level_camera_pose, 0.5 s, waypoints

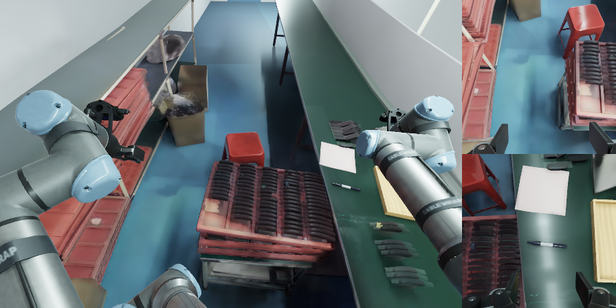R 565 627 610, 8 94 34, 98 -2 -17, 67. L -291 510 458, 2 88 47, 100 -1 -4, 88. Camera 931, 2 72 69, 100 -3 0
R641657403508594534598498483067 L427628365502588547600499496088

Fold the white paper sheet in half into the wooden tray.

R665686444507597523596499472041
